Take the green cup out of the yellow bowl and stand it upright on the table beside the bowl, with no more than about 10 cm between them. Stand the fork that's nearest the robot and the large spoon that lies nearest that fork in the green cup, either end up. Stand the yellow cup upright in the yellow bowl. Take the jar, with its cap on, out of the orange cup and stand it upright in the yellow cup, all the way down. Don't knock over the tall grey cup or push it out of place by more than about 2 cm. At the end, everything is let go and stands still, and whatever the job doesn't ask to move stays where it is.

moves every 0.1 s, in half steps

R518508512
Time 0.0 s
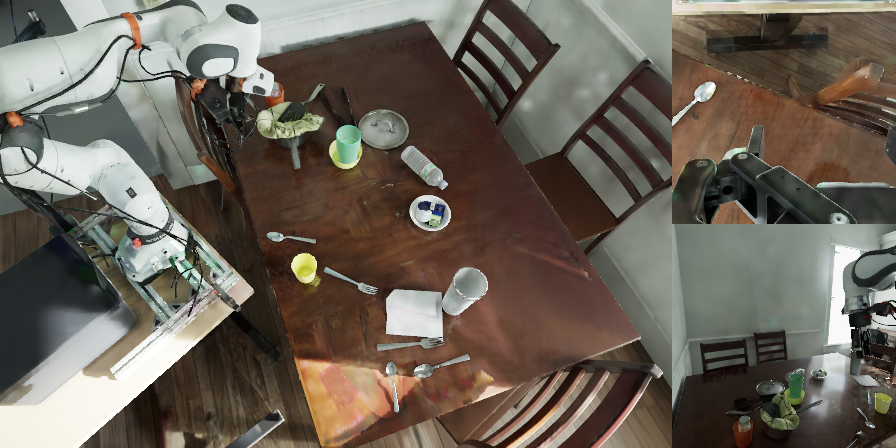C563 R431733436473596490433489574089e351651376

R537516526502498496500
R559526541501498494500
R574534552501496494500
R574534552502496496500
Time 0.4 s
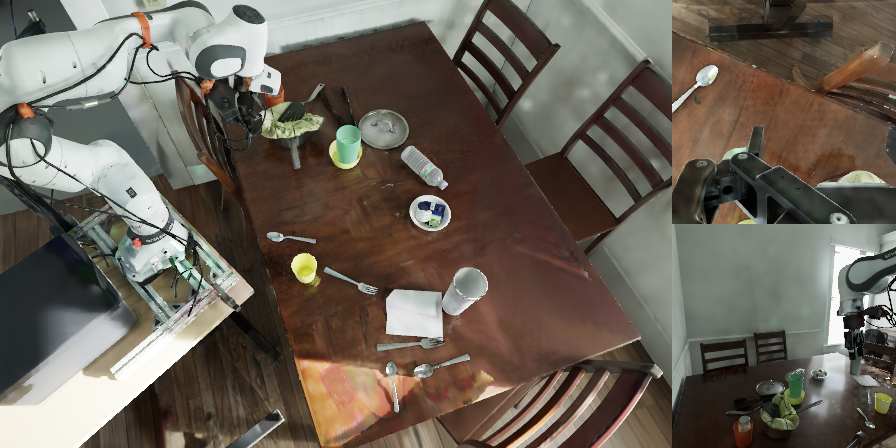C563 R437737440477597491433491574089e356649380

R579538553502494496488
R581538555504494496488
R583540557503494494490
R566530547504494496500
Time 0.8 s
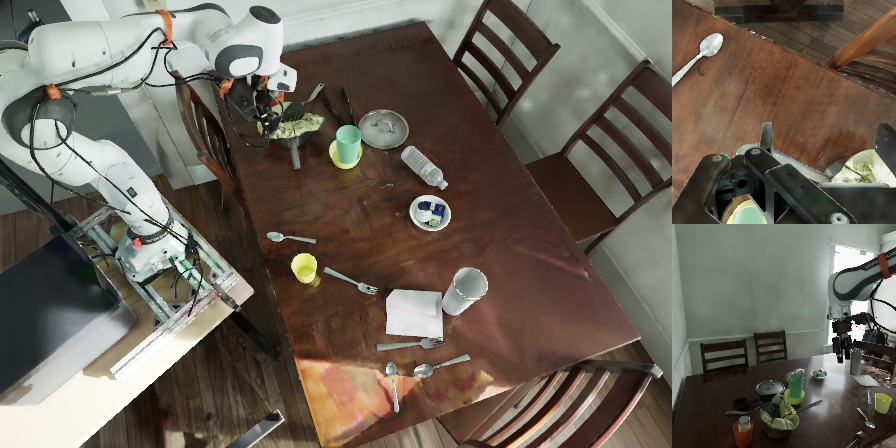C563 R448743447480598491432493573076e364647388

R566530547504494496492
R570532550505494495492
R577536555505494495494
R562528545506496497500
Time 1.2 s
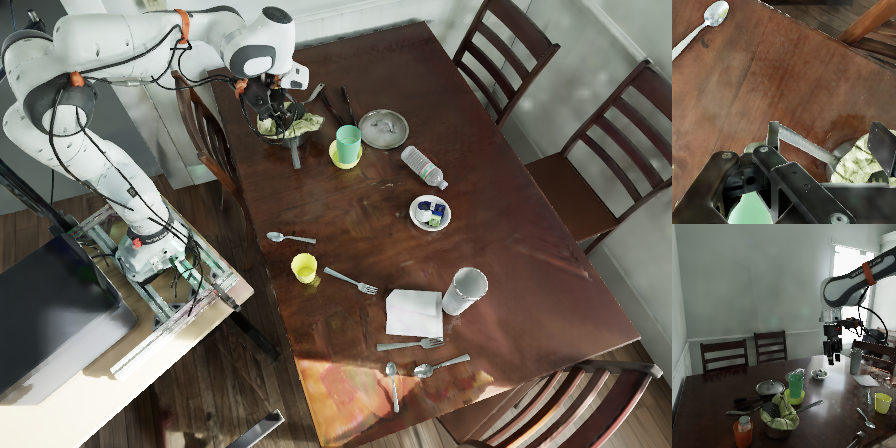C563 R457748453484598491430495571068e372647394

R564532549506496497492
R569534552506496497492
R575538558505494495493
R562532547506494497500
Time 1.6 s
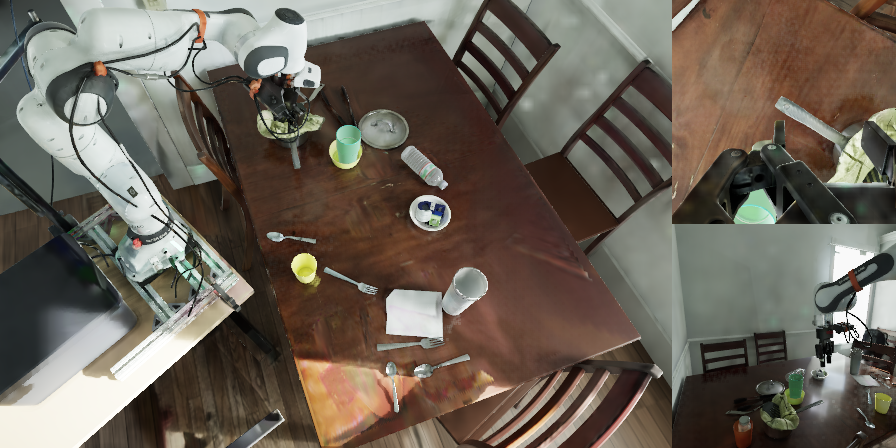C563 R465753459487599492429496570060e379648401

R564536549506494497491
R568538550505496495491
R577540555505496493492
R562532547504496496500
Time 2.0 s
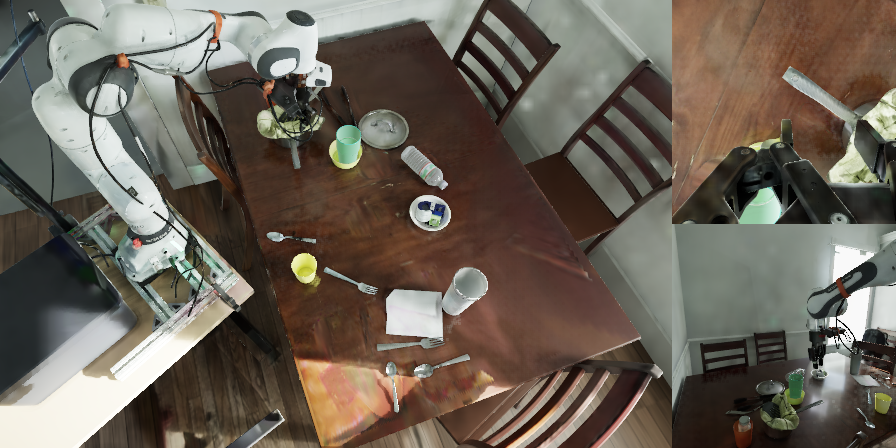C563 R474758465490599493428498569051e386650408

R564536549504494498493
R569538552505494495493
R577542557507494495493
R564534547505496495500
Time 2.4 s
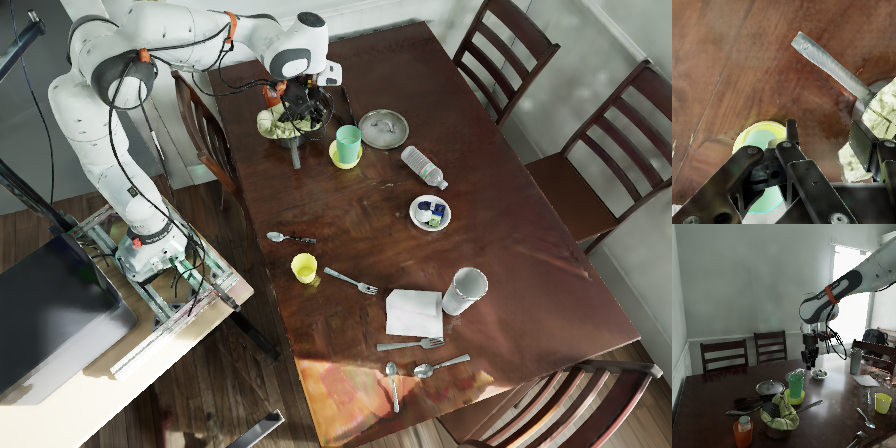C563 R482763471493600494427499568044e392653415

R566538547505496495500
R570540550505494495500
R577544555505494495500
R564536545504494496500
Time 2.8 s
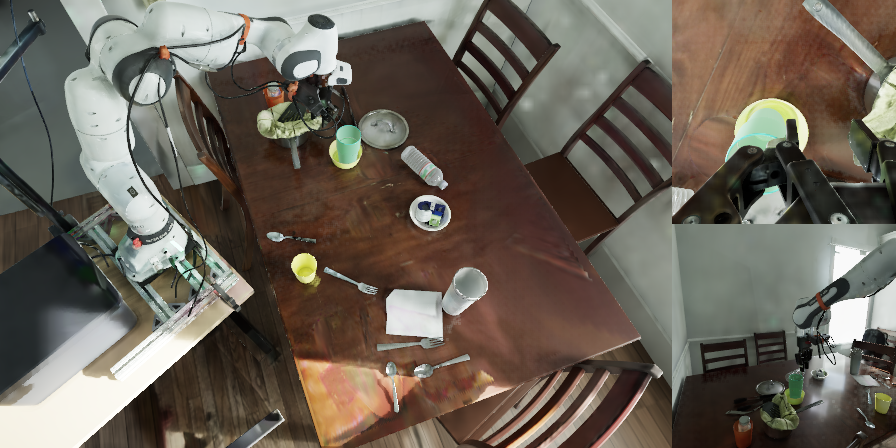C563 R491769477496600495426500567044e399657421

R564540545504496496500
R562538545505496495500
R562536545505496495500
R557534540506494497500
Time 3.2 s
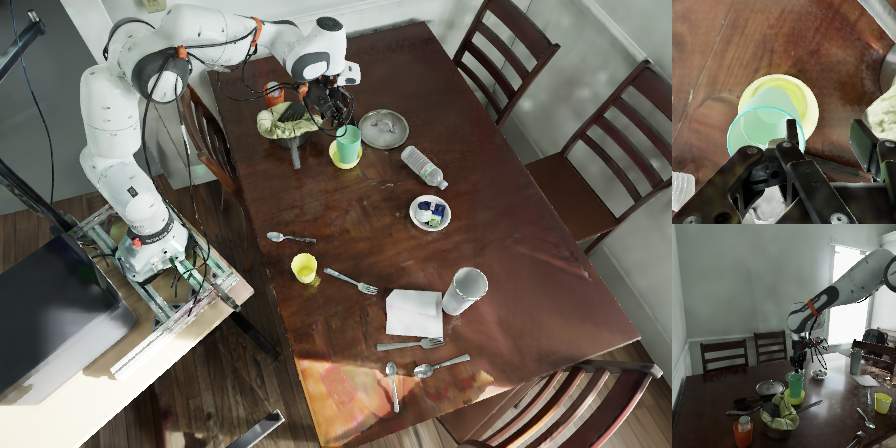C563 R498774482499600496425502566044e404662426

R546528533506496497500
R539526528506496497500
R533522522504496498500
R526520519504496500500
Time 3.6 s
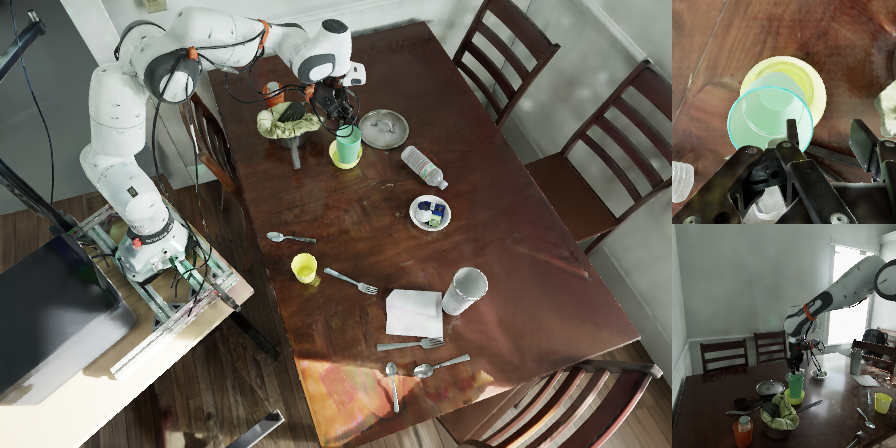C563 R503778485501600496425503566044e408666429

R524518517504496500500
R522518516506496499500
R522518516506496499500
R520518514506496499500
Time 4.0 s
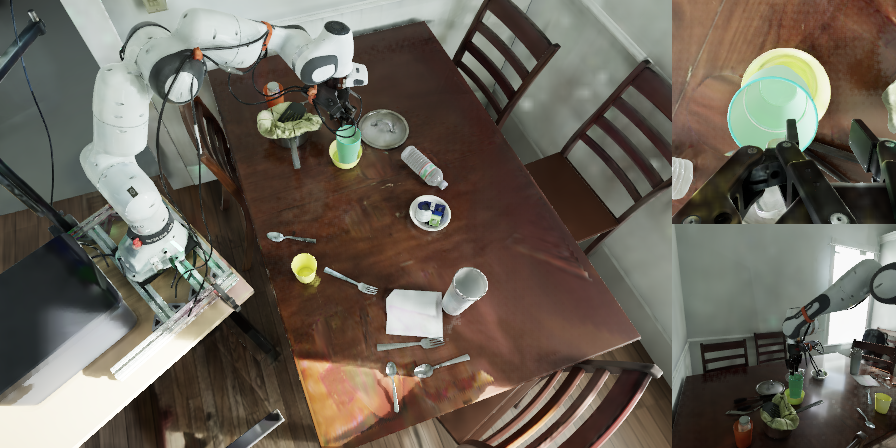C563 R505780487502600496424504565044e410668431

R518514514
R514510513
R509506511
R507504509
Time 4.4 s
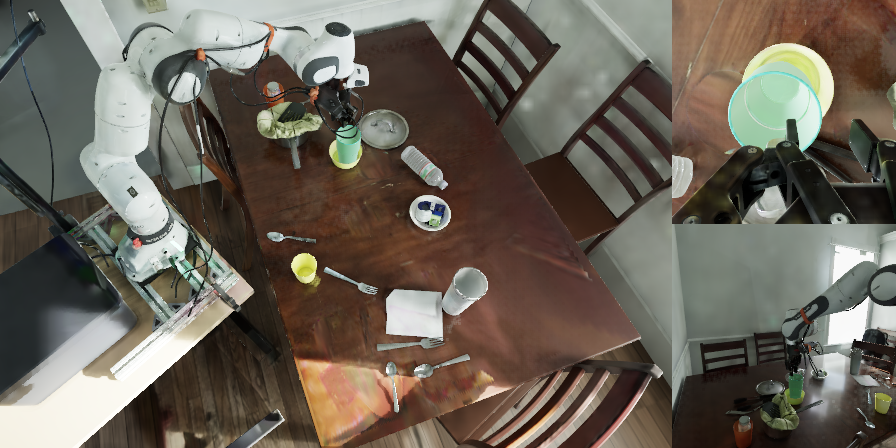C563 R506781487502600496424504565044e410669431

R507502507
R507502505
R504502504
hold
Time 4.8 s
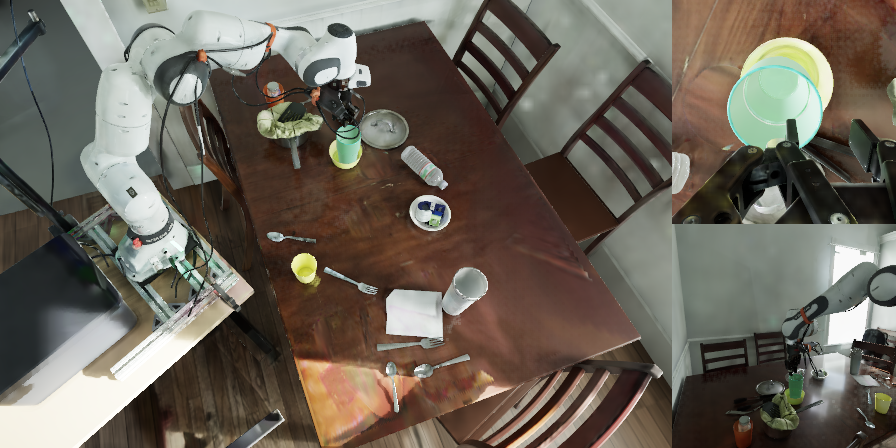C563 R507781488502600498423502564044e411669431

hold
hold
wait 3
R502520502
R504542504
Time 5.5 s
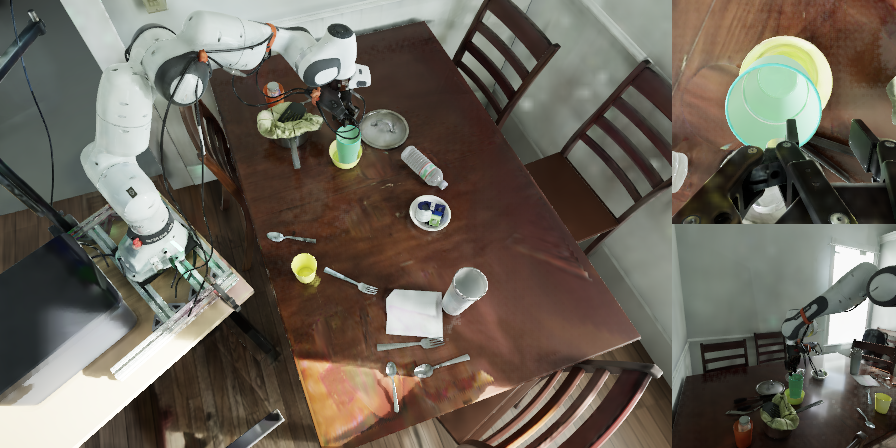C563 R507782488502600499423502564044e412670432

R502564502
R500580500
R498572498
R493556495
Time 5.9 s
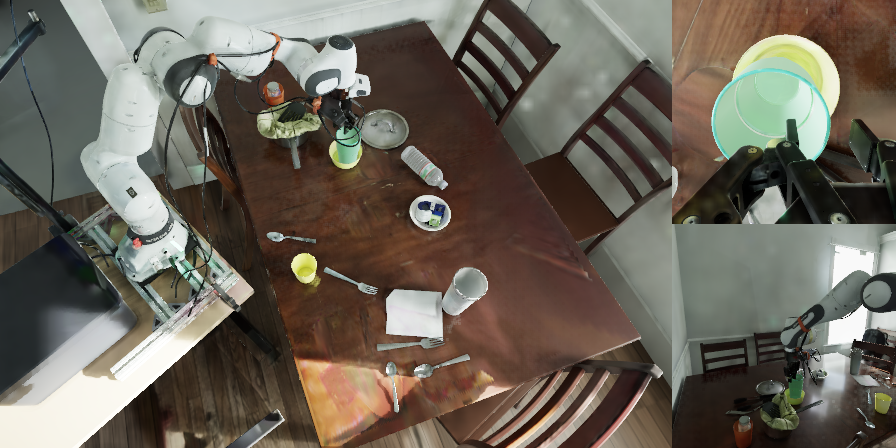C563 R507793489502600498423502564044e414673434

R491534493
R491518493
R489506493
R489500493
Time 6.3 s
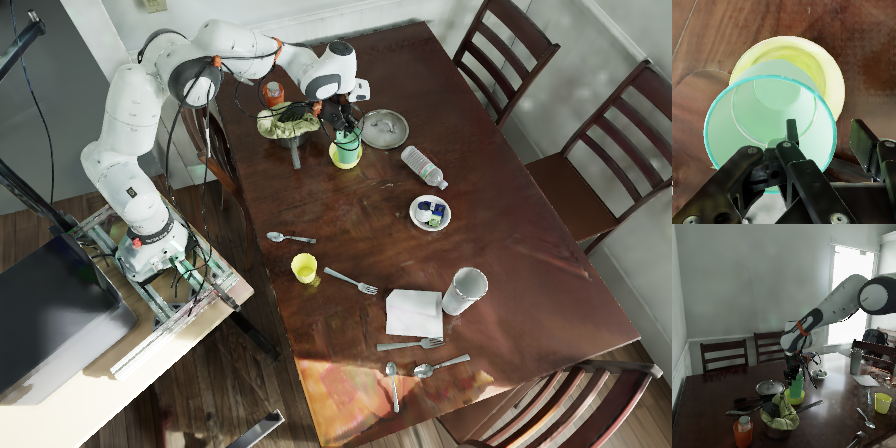C563 R507796489502600498423503564044e415675435

R489500493500500500460
R489500493500500500460
R489500493500500500460
R489498495500500500469
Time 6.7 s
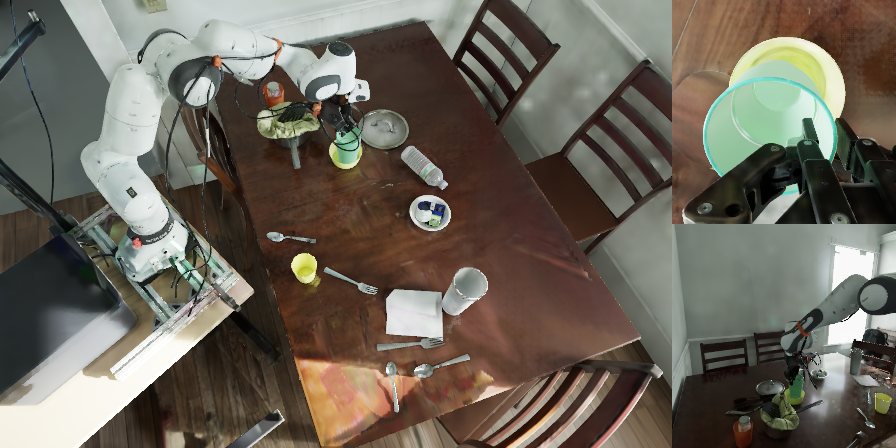C563 R507797488502600498423503564015e415675435

R491496495500500500480
R492494497500500500490
R494492497500500500494
R496492498500500500494
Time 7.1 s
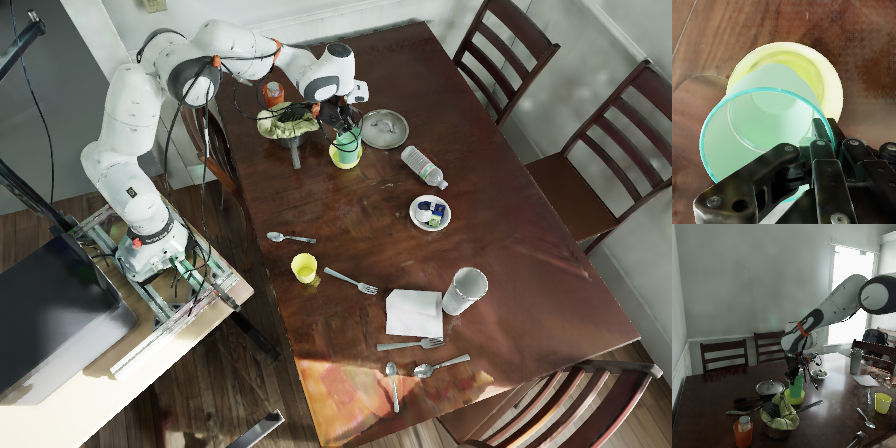C563 R506797488502600498423502564006e415675435

R498492500500500500494
R500494500
hold
hold
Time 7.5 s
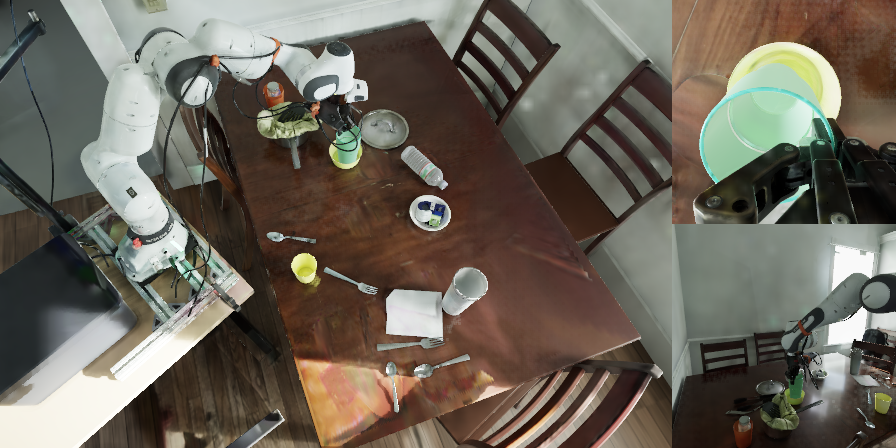C563 R506796488502600499423502564006e415674434

hold
R498492498
R496484496
R493464495
R493446493
R491426491
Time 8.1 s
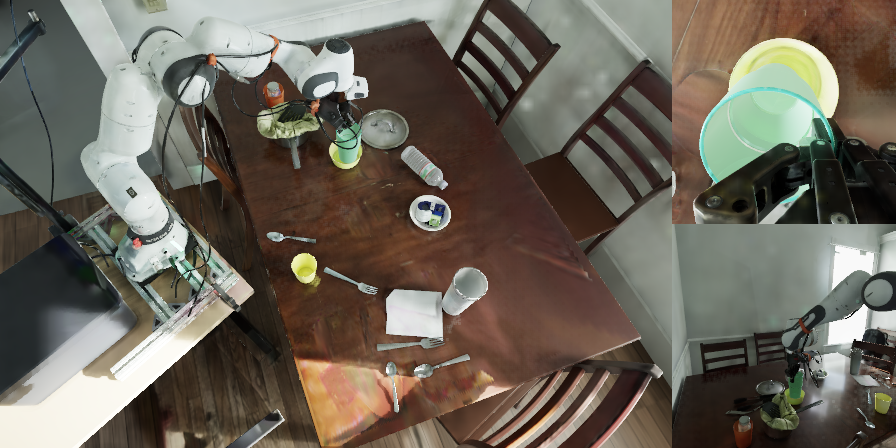C563 R506792489503600500423502564006e413672433

R490414487496502502494
R498414468496508502494
R506418449494512503494
R508446451494512503494
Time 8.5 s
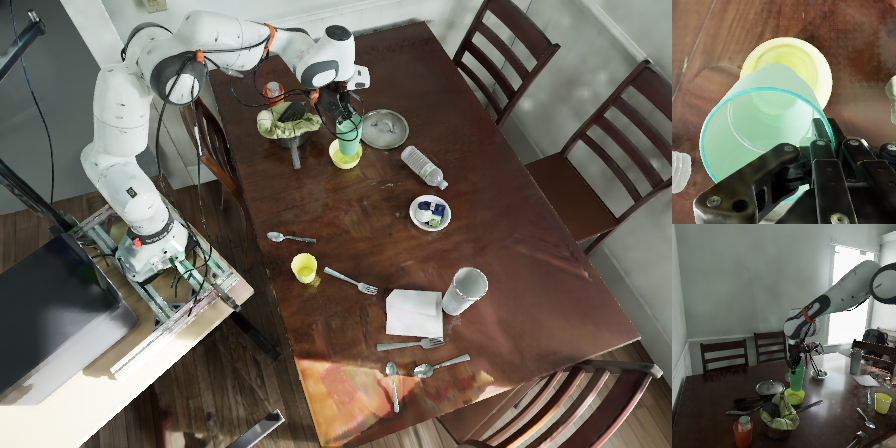C563 R507779486503600501425501566006e410667430

R504470461494510503494
R497490476494508503494
R494502487494506503494
R495502491494504503494
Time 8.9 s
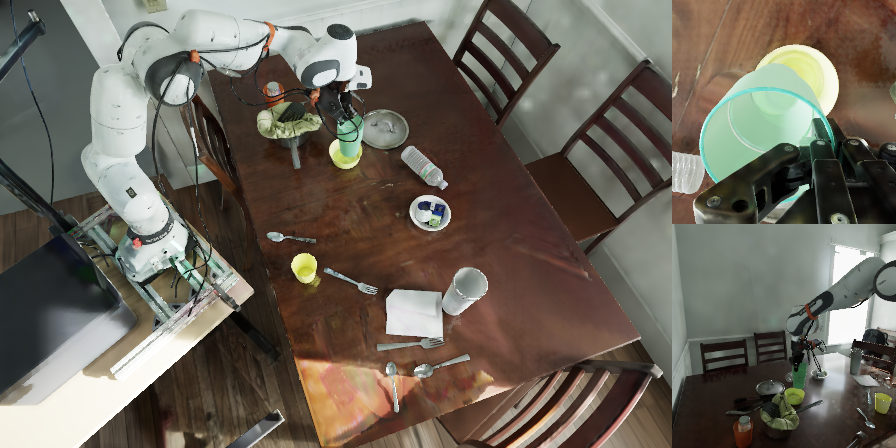C563 R507777483502600501426501567006e409666428

R497500492494504501494
R499498494494504501494
R502498496
R502496498
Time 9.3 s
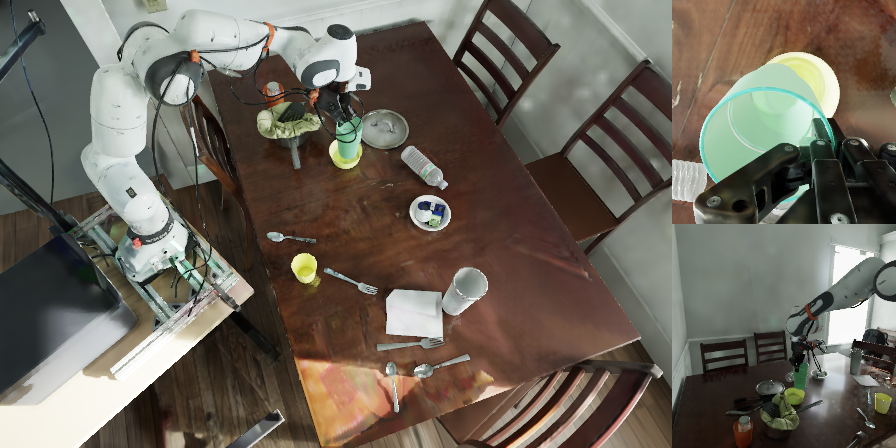C563 R506777482501600499427502568006e409666428

R504496502
R504496502
R504496502
R504498502
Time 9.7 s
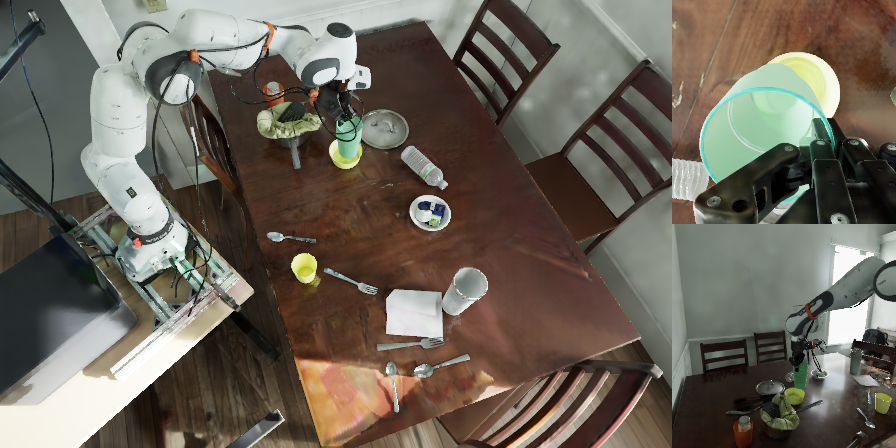C563 R506777482502600498427502569006e409666428

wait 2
R502504500
R502504500
R502504500
R500504500
R500504500
R500504500
R500504500
R500504500
hold
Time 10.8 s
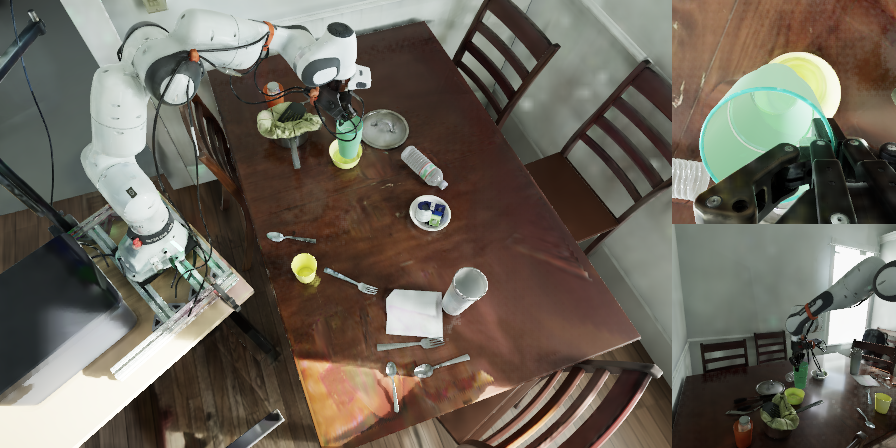C563 R507777482502600498427503569006e409666428

hold
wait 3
R506498481502504500494
R510498461502510500494
R512508434502518500494
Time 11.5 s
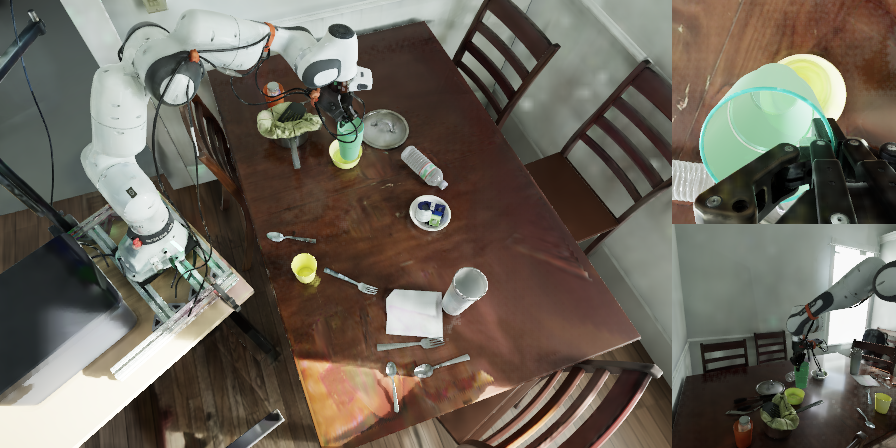C563 R508777480502600497429503570006e409666428

R512518416502522500494
R505518423504522500494
R504528427506524499494
R502536431506524497494
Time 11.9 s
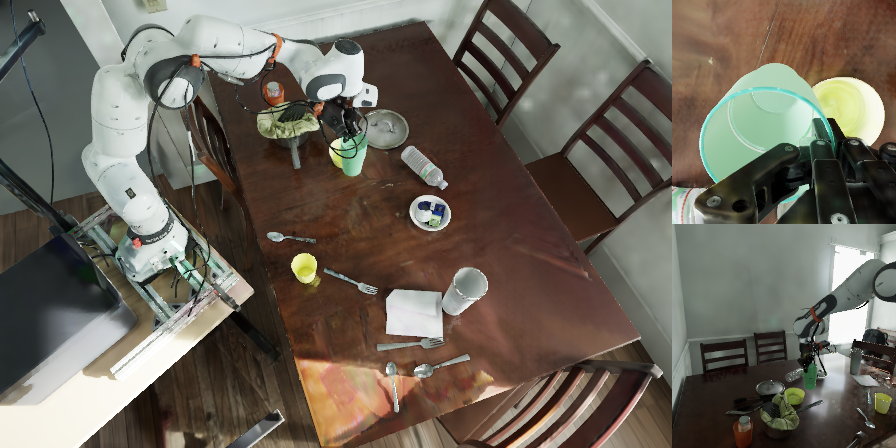C563 R511781467501600494436505576006e411666426

R499534442508524497494
R497544456508518497494
R497550472510512499494
R496552482510508499494
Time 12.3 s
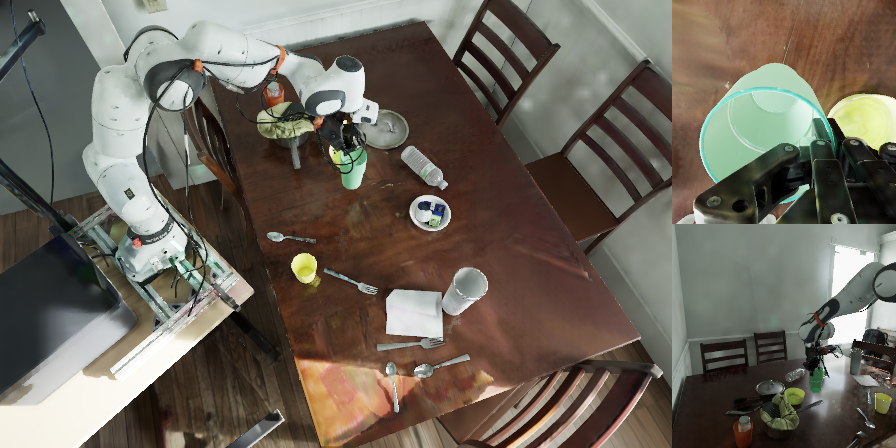C563 R511787459500600494441505581006e412666425

R499546490508504497494
R500540496508502497494
R498534502508502497494
R496528504508502497494
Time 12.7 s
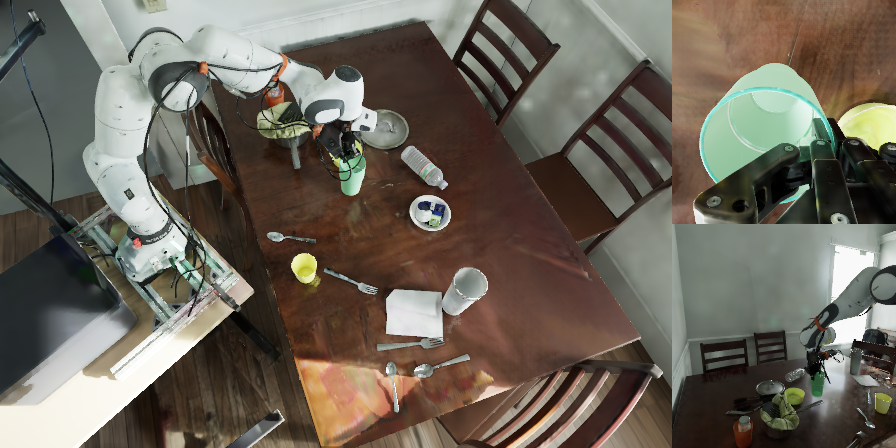C563 R511793457500600494442505581006e413667426

R495526505510502499494
R495524507510500499494
R495524507510500499494
R495524507508500497494
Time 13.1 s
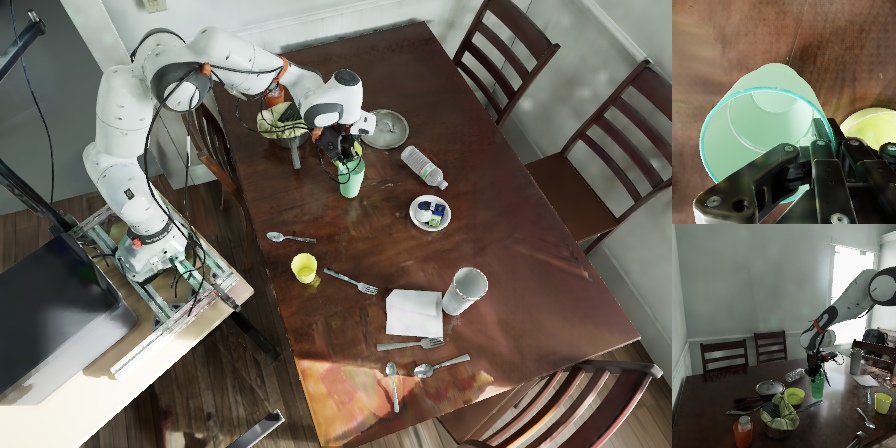C563 R510796457500600494443505582006e414668426

R496520504508500497494
R497514506508500497494
R499508506508500499494
R499504506510500499494
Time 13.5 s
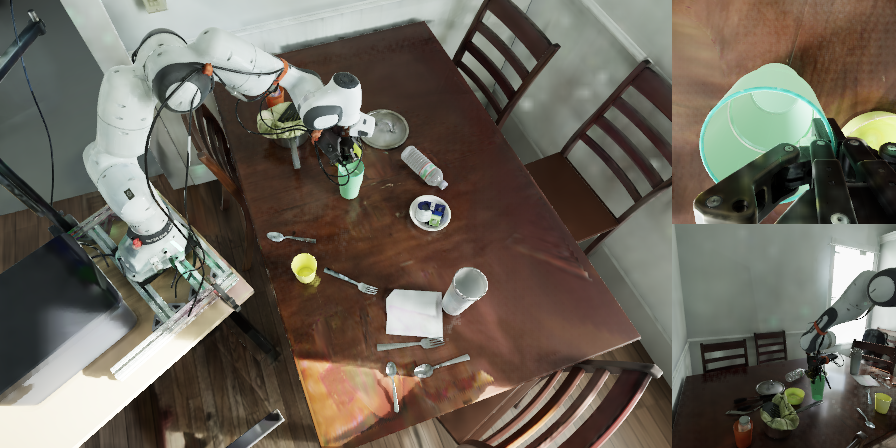C563 R510798457500600494443505582006e414669426

R499504506510500499494
R499504506510500499494
R498502504508500499494
R496502504
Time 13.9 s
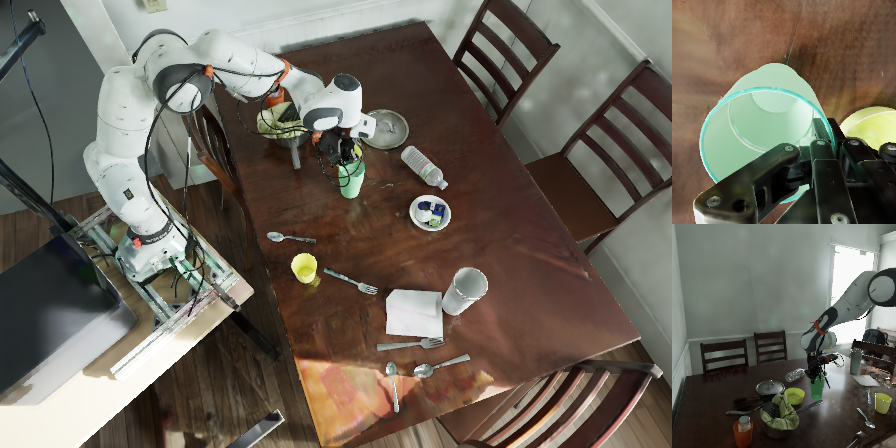C563 R510798457501600497443503582006e415669426

R494502503
R490502503502498500522
R488502503500498500522
R486490502500500500535
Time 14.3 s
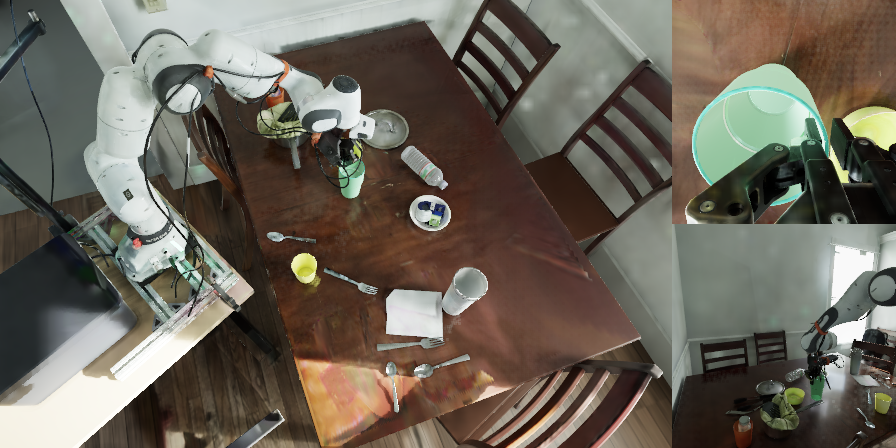C563 R510799458501600498442502582021e415668425

R488474497500500500526
R491442493500502500516
R493416493498502500506
R488404487496504504500
